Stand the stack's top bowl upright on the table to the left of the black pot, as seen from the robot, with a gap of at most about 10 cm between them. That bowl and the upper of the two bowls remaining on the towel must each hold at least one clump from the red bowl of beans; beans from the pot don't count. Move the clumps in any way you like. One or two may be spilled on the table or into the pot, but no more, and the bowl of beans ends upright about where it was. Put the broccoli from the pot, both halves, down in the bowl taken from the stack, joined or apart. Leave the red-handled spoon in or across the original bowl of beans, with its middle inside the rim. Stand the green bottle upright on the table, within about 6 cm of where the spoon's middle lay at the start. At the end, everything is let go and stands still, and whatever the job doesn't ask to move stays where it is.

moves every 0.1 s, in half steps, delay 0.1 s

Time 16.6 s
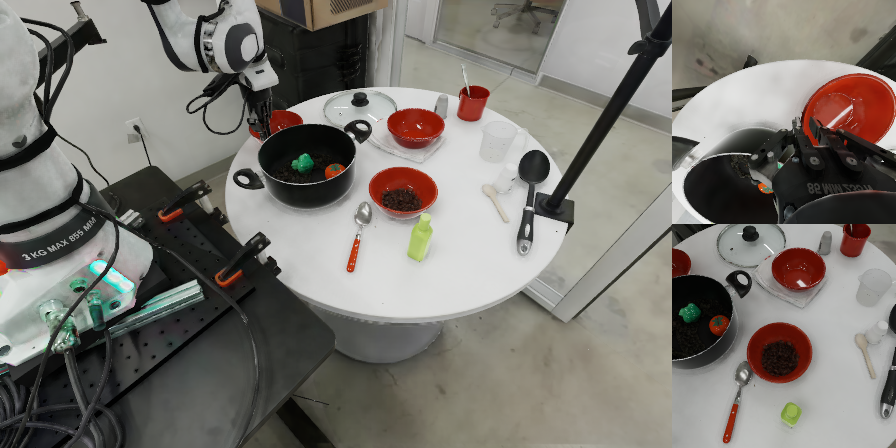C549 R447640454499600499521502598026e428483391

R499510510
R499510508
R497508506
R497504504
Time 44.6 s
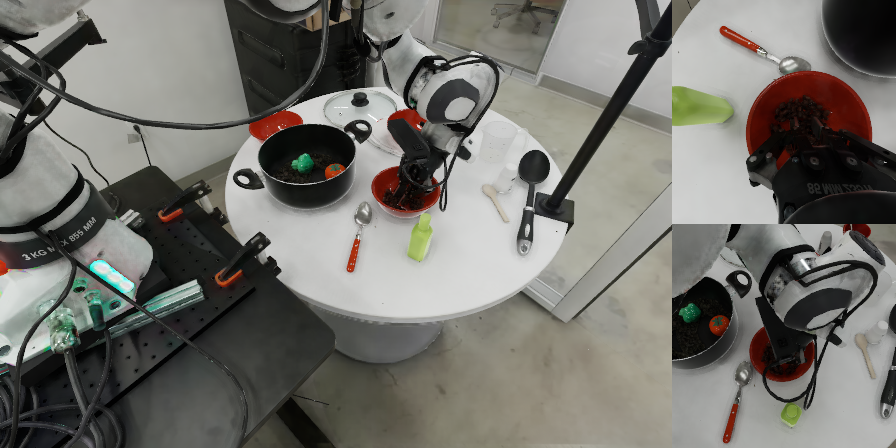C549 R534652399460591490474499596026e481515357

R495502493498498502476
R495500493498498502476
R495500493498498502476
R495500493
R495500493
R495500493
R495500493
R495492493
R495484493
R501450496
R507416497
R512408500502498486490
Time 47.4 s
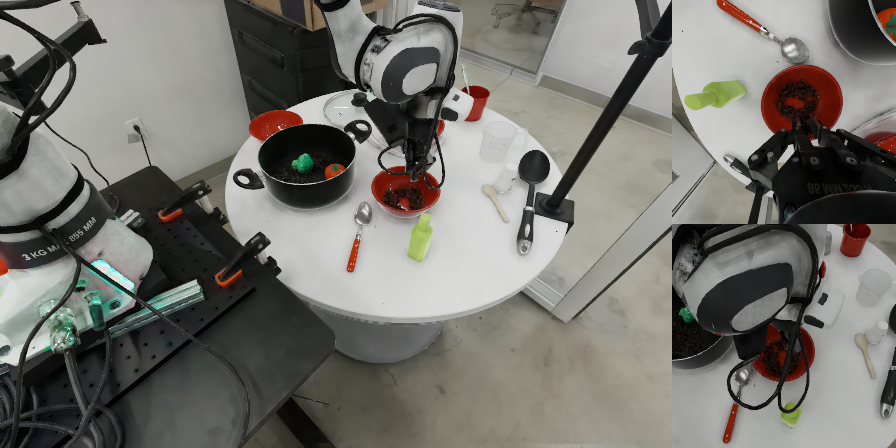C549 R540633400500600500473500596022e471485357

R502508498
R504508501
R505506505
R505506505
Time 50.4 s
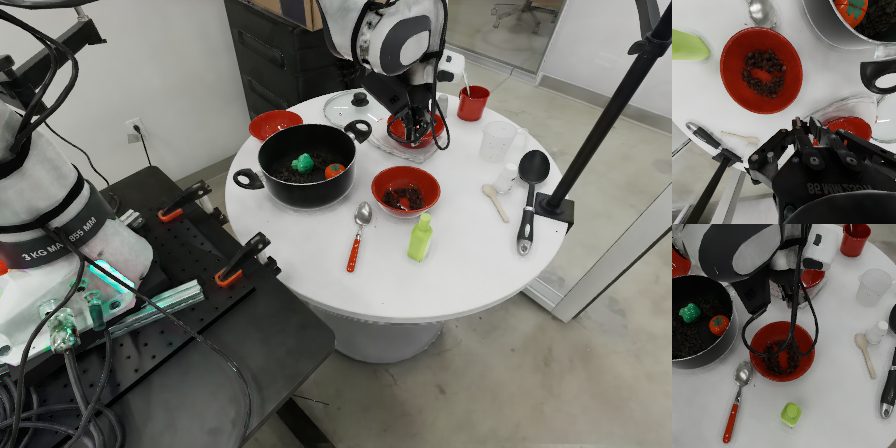C549 R543625424509599509456496590022e469486362

R518512573506482487490
R521516580506480485490
R525518592508476483490
R522516572506480487490
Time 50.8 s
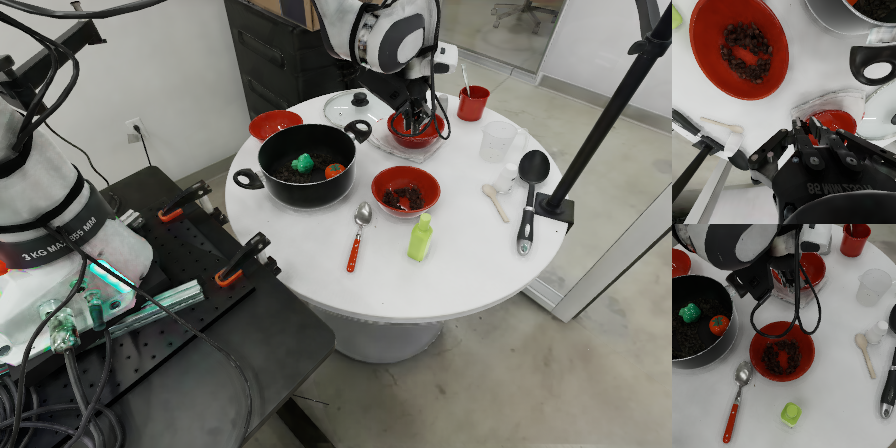C549 R544625435514598514448495585022e469490365

R522526574506480485490
R525532578506480483490
R526538588509476481490
R522534570506482485490
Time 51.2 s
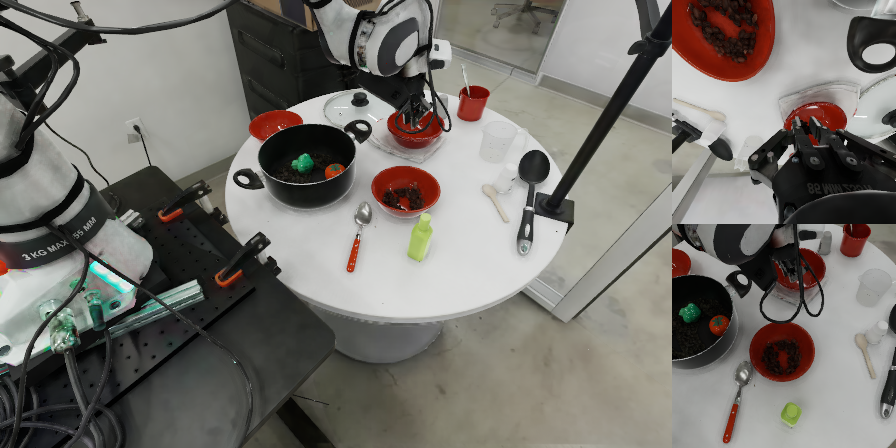C549 R546627444518597518441496581022e469496368

R521546564506482485490
R522552556504482484490
R525554552505482482490
R524552548505484482490
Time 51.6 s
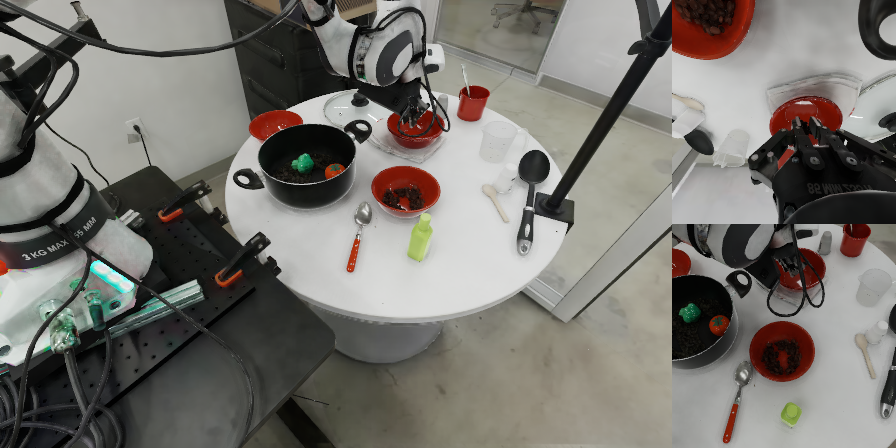C549 R547634455522595523433497575022e470506372

R521538535502488486490
R518534527501492490490
R517528521501494492490
R518524517501494492490
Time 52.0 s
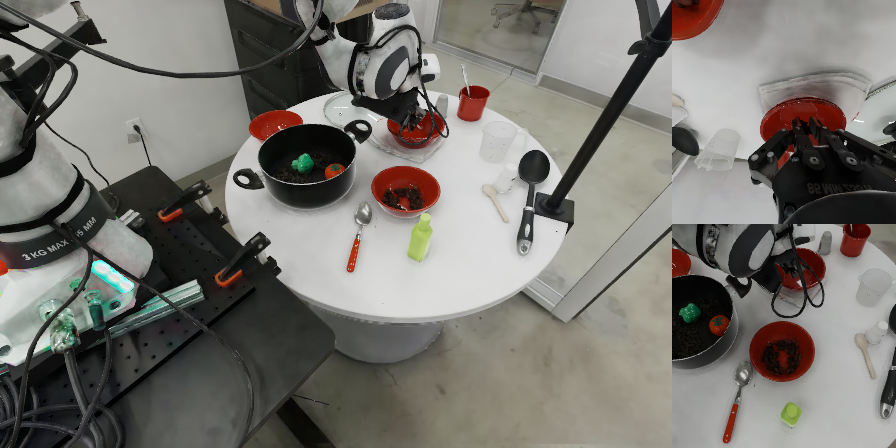C549 R548640459524594525430499572022e470514374

R514524514501496494490
R512522514499496494490
R510522514499496494490
R508522511499496494490
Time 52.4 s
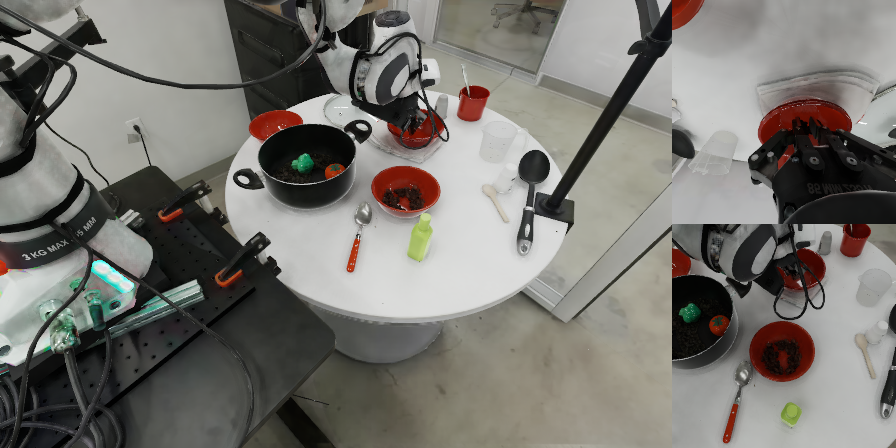C549 R549643460525593526430499571022e470518375

R509520509499496494490
R509514507499496494516
R511508506499496494516
R509504505499496494516
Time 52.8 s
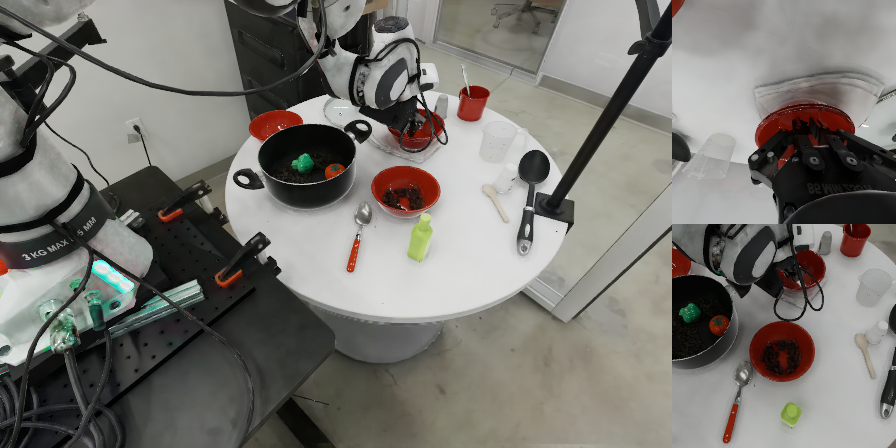C549 R549646460525593526430499571022e470520375

R509502505499496494508
R507502505499496496500
R507502507
R505502505
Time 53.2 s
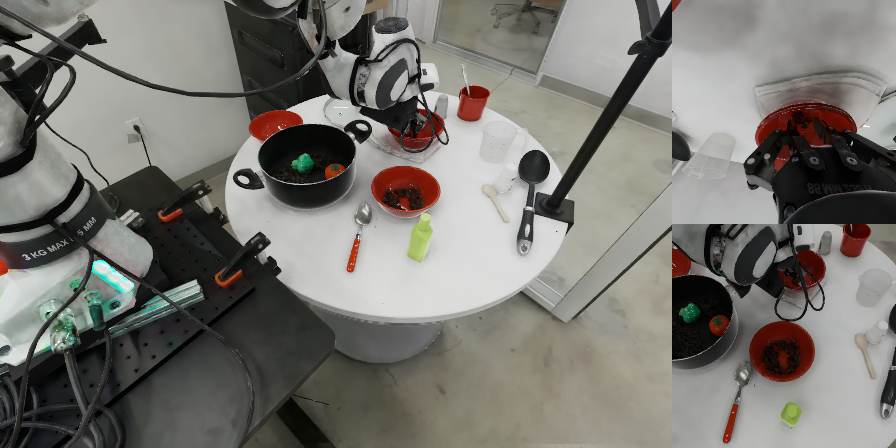C549 R549646460526593526429500571037e470521376

R503502505
hold
hold
hold
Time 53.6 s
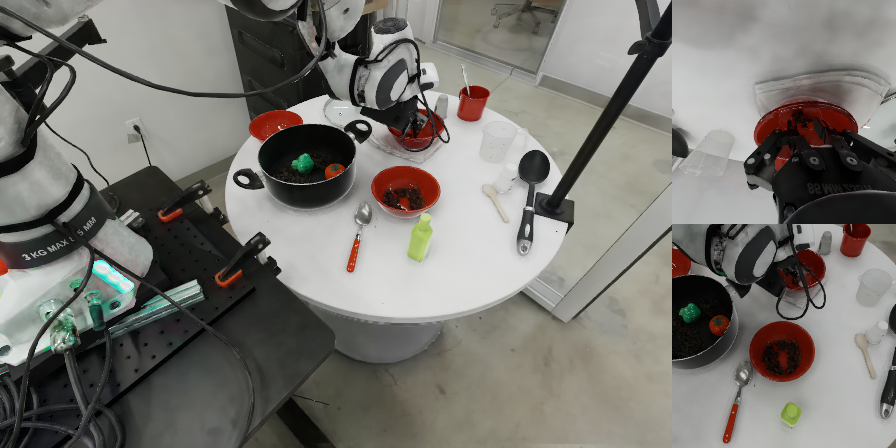C549 R550646461527593526428501570037e469522376

hold
hold
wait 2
R497460479500502502500
R494422459499504504500
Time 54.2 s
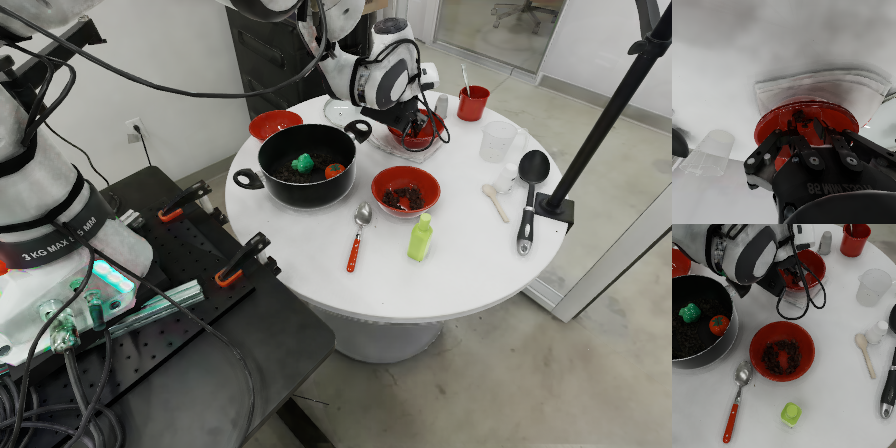C549 R550646461527593526429501570037e469522376

R487410432495506509500
R479410406492510515500
R467422390489510521500
R458448409489508519500
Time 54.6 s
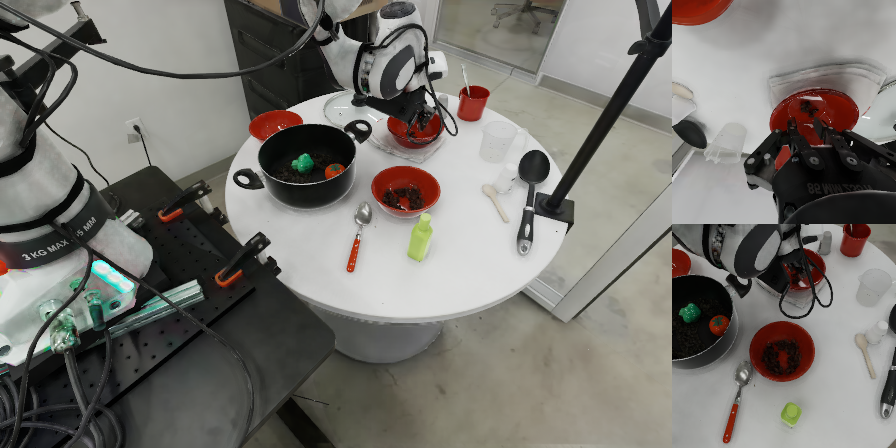C549 R553638457527593525431501572037e470514374

R448460408487508520494
R445468405487508522494
R444470395486510524500
R452472414489506521500
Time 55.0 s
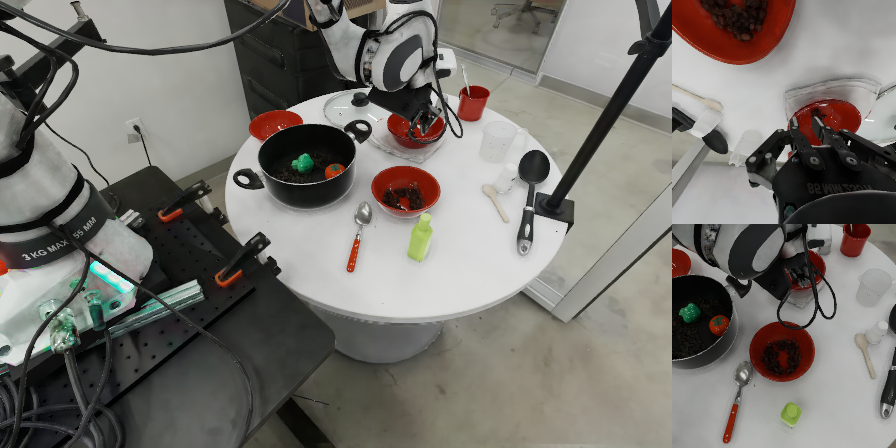C549 R552633443522596519435500576031e471502369

R454472411489506519496
R451476406489508521500
R448478396487510522500
R451478416489508519500
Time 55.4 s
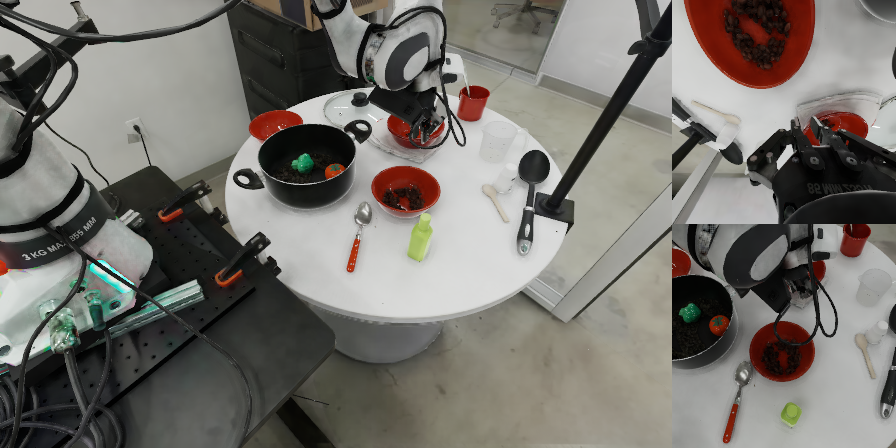C549 R550631432517598514439499579026e472496365

R454480415489508519495
R452484410489508519495
R451488404489508521500
R455486417490506517500
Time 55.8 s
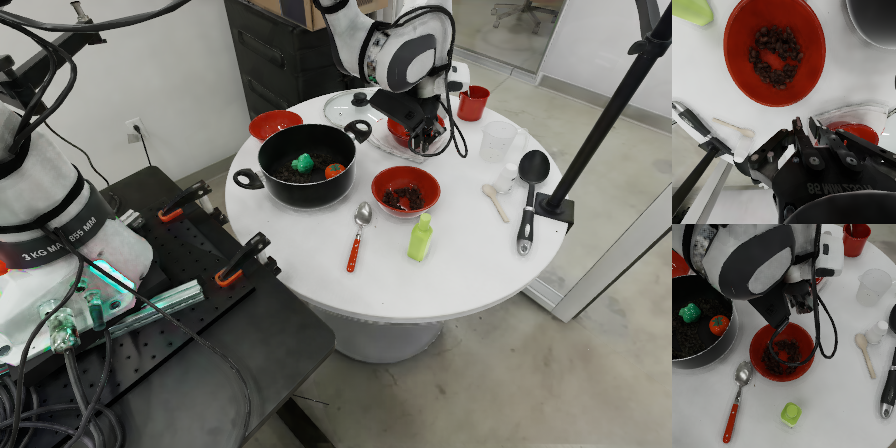C549 R548631420511599509443499582021e472491361

R458490427490506515500
R458494440490506515500
R459498446492506515500
R463498450492506513500
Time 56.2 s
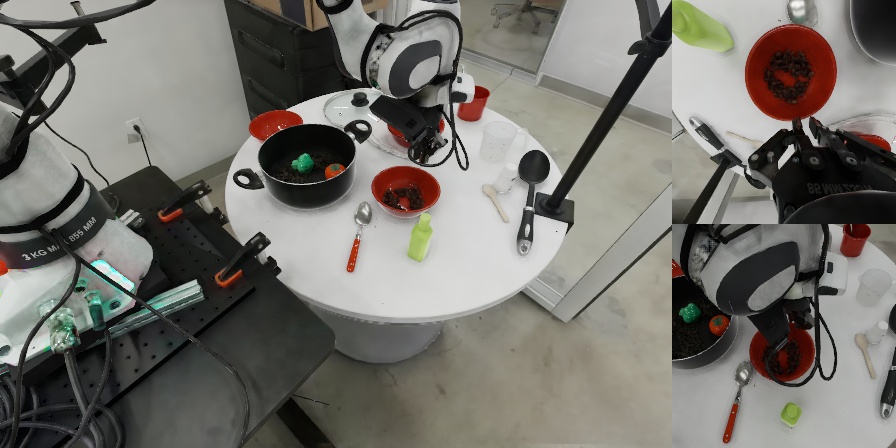C549 R546632411507600505446499584021e473489358

R468496453492504511500
R469494459493504509500
R471494464493504509500
R471494466495504509500
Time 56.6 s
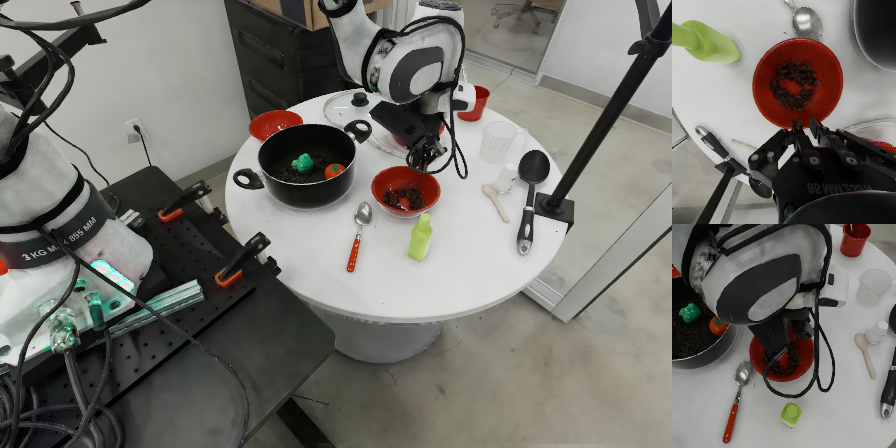C549 R545634407505600503448500585021e473489357

R471494466495504509500
R473494466495504509500
R474492472495502509500
R473488478495502507500
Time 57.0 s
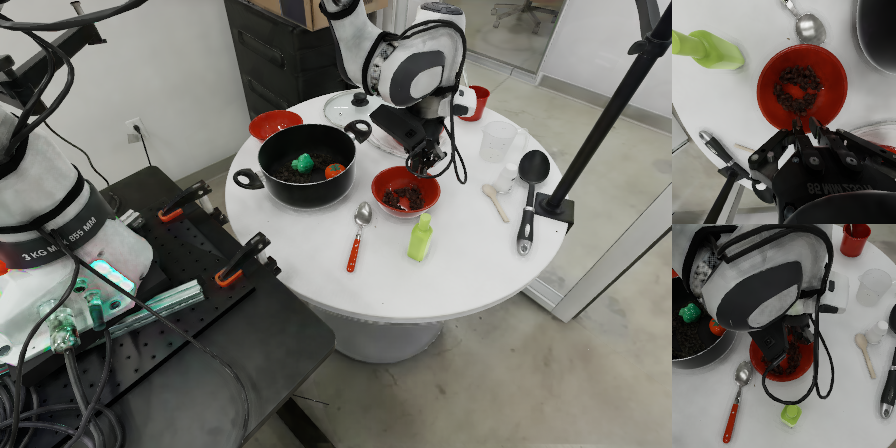C549 R544635404503600502449500586021e473489357

R474488482495500507500
R474488484497500508500
R474486484497500508500
R476486484497500506500
R480486487
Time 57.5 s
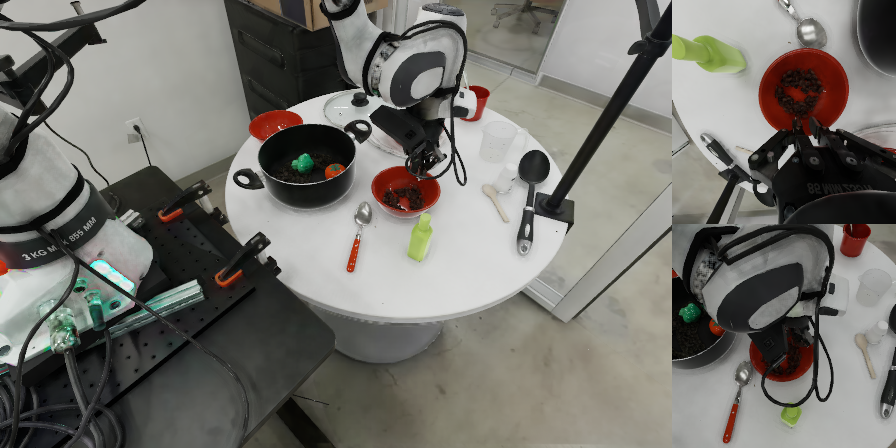C549 R544635403502600501449500586021e473489356

R483486492
R488490496
R494494499
hold
